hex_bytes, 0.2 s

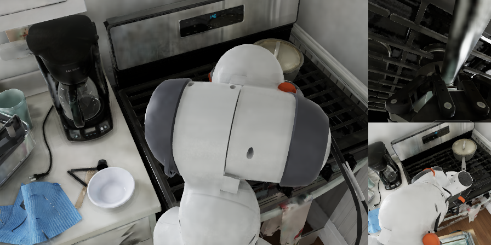R 133 883 665, -29 92 26, -67 0 -75, 23. Camera 969, -1 76 66, 100 1 0

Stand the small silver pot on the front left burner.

7FB80280280080080080C
